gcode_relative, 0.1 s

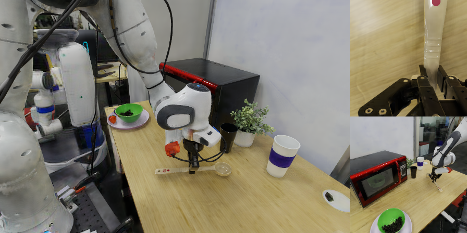R 470 -128 45, 0 1 -100, 64 77 1, 20. Camera 56 -472 596, 59 63 -50, 74 -68 1

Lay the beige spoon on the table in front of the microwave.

G91 G1 X-1.8 Y8.2 Z-1.0 A0.0 B0.0 C0.0 S0.0
